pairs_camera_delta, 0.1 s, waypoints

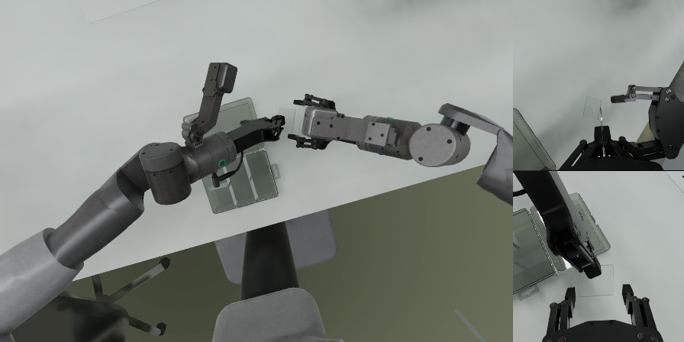R 79 -97 623, -69 -25 68, 15 -97 -20, 58. L 46 -99 628, 70 -41 58, 70 24 -68, 1. Camera 762, -1 20 -98

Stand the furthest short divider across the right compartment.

R: position x=-2 y=+2 z=-2 rotation rx=-0.1 ry=+0.5 rz=-1.0 grip=+1 | L: position x=+0 y=+0 z=+0 rotation rx=+0.1 ry=-0.2 rz=-0.3 grip=-1
